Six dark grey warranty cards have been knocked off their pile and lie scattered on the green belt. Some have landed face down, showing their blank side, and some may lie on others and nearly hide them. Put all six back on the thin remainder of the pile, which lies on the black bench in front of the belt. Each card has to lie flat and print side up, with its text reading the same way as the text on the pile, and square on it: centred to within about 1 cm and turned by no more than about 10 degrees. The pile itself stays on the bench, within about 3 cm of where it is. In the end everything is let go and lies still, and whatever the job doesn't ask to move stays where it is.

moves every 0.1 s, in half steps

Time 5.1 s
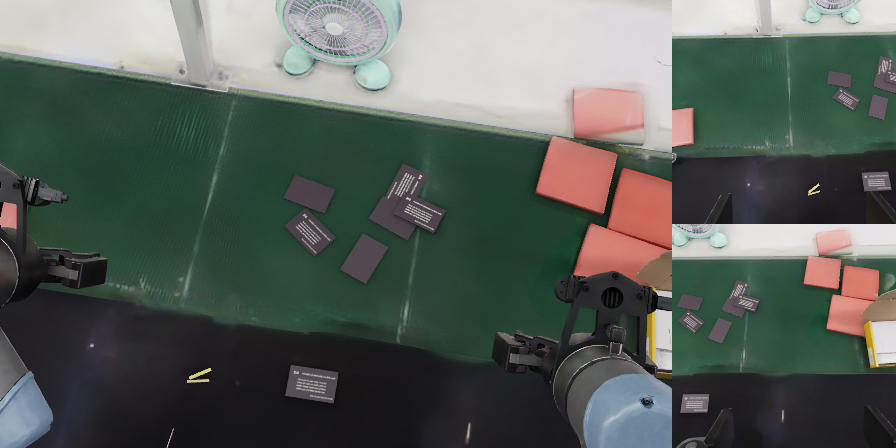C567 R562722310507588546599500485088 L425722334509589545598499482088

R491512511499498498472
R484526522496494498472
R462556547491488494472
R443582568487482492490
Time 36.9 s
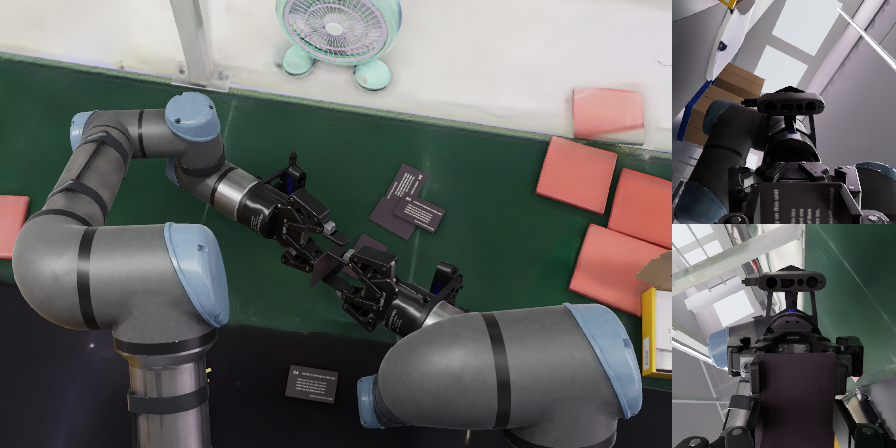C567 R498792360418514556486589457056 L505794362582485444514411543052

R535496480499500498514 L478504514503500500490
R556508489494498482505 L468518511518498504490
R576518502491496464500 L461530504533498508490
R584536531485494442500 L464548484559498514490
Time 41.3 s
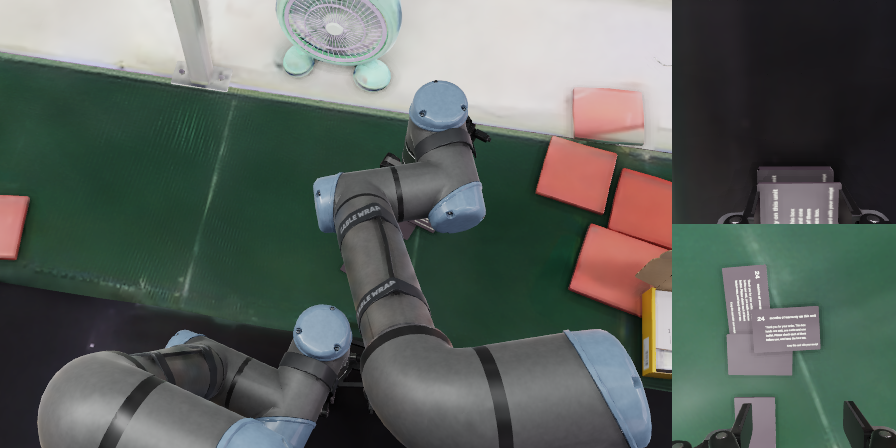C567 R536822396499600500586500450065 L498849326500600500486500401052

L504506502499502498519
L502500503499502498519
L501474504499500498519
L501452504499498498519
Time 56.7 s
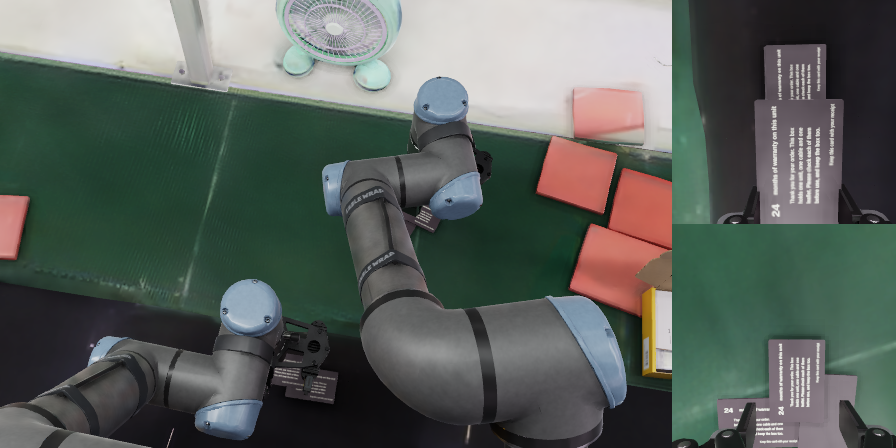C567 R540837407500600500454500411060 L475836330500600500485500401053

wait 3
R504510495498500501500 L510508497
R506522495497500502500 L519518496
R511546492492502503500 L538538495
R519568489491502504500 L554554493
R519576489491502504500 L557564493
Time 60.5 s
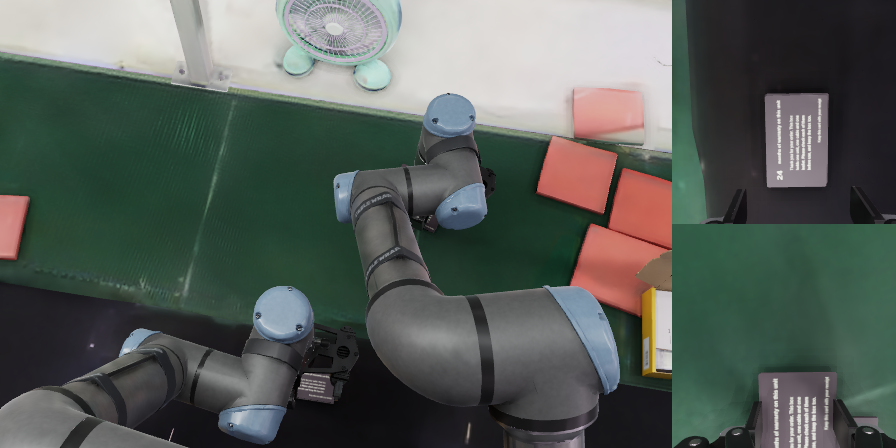C567 R542851405497600494454493411051 L486838329500600500485500401071

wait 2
R502490499 L497490507495490494500
R500480500 L495482514492482489500
R500466500500500500490 L489462533481462477500
R500454500500500500490 L485444551472444468500
R498452501501500502490 L478426568459426461500
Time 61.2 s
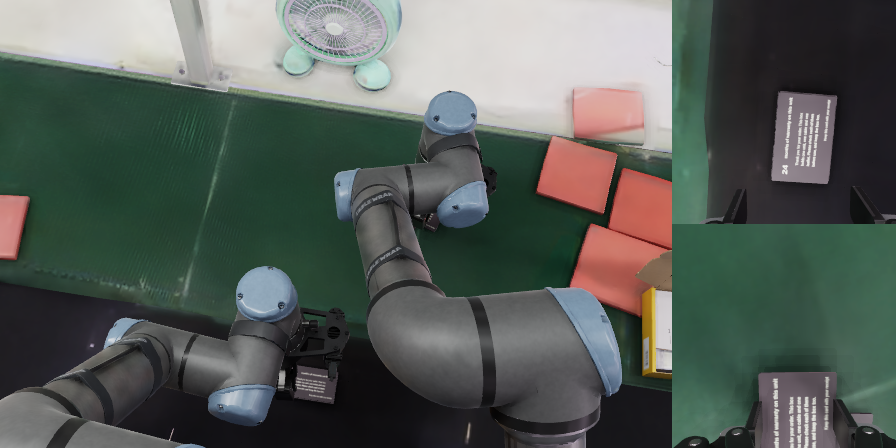C567 R543849405497600493454493411051 L484835331508599493499493400071

R498458501 L474412580448412456500
R488458487501498502490 L471402590436406455500
R478460469502496499490 L468394595427402457500
R453456435502492499490 L467390598417402461500
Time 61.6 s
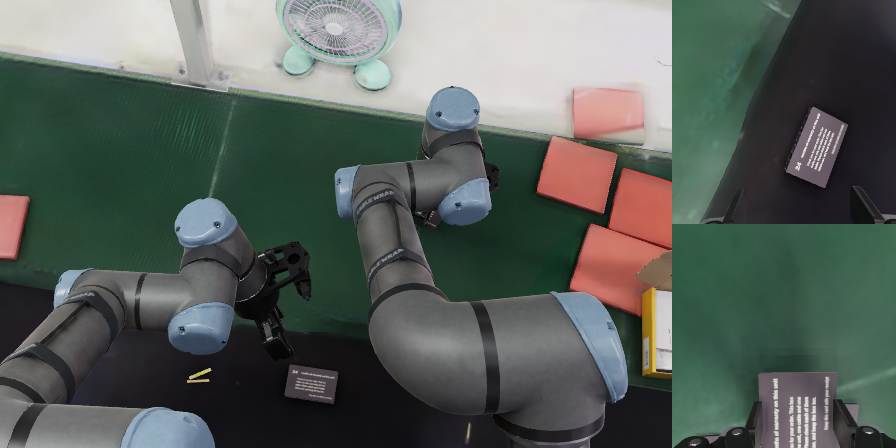C567 R542845403497600494455493411051 L481825341532592476531466411071

R429452406504488499490 L466390599410404464500
R408454374504484499490 L464388600402410470500
R392458351504482499490 L464388600396414472500
R381468332504480499490 L464388600389422477500
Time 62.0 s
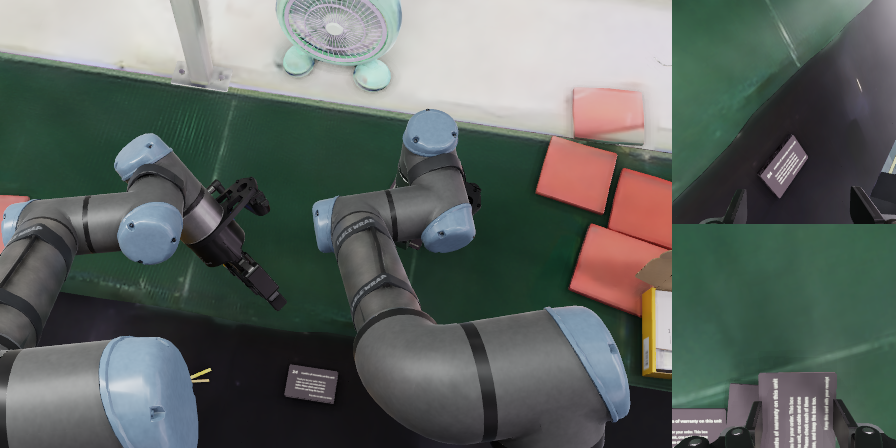C567 R534840392498600495459494409051 L478813352553576462551436443071

R374474322504478499490 L464388600384428480500
R371480315504476499490 L467400591395442485500
R368484311504476499490 L470412581406454489500
R369486309504476499490 L477434561428468493500
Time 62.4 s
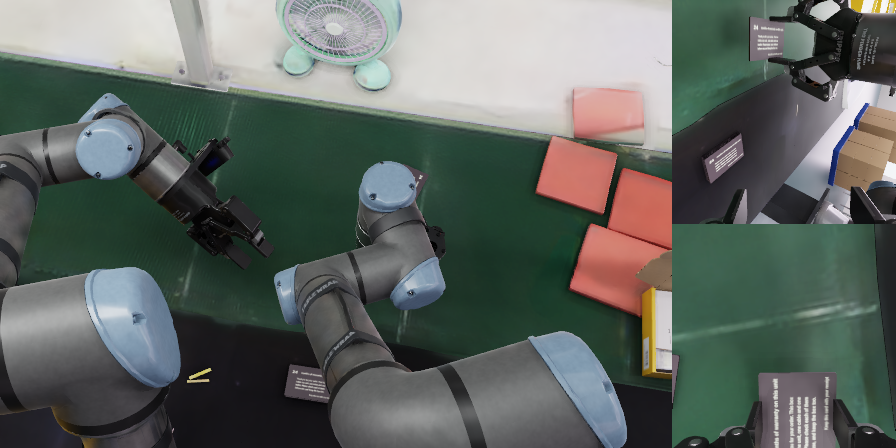C567 R517837368499600496469496405051 L473800364572548450554416497071

R369488309506476498490 L483454545446478494500
R370488310506476498490 L490470527466486497500
R370488310506476498490 L493482517480492497500
R386490333504480499490 L497490510489496498500
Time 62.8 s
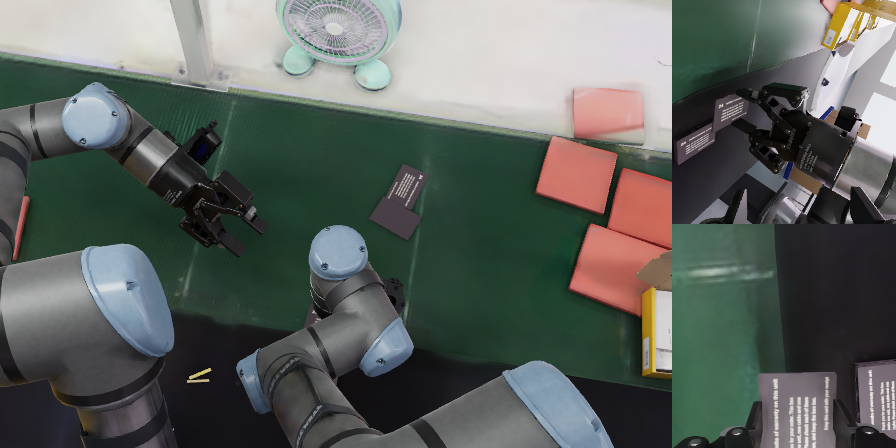C567 R501836345500600498478498402051 L472795368577537448552416516071

R399490353504482499490 L498496504
R426492391503486500490
R446494423503490500490
R466496453503494500490
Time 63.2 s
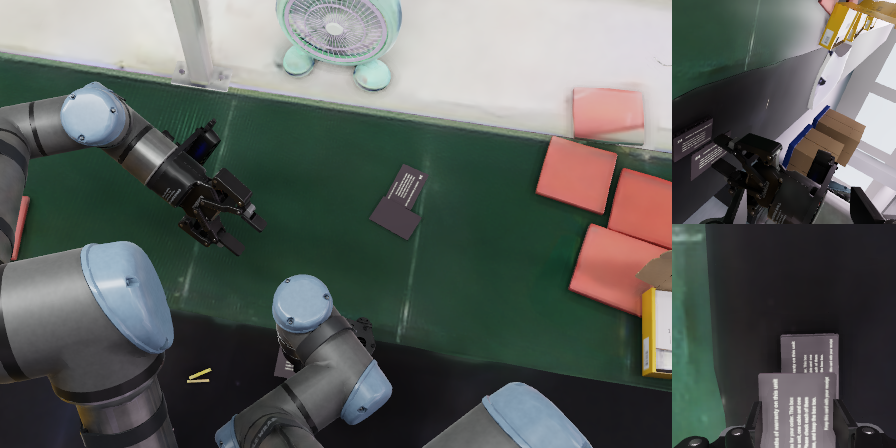C567 R491836330500600499484499401051 L472795368577536447551416518071

R480496472
R488496487
R493496493
R495496496
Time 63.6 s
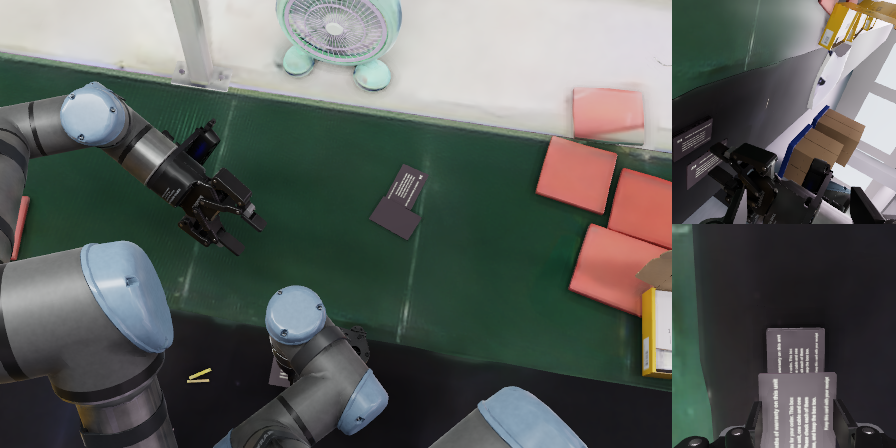C567 R489836328500600500485500401051 L472795368577536447551416518071

R496496498
R497496500
hold
hold
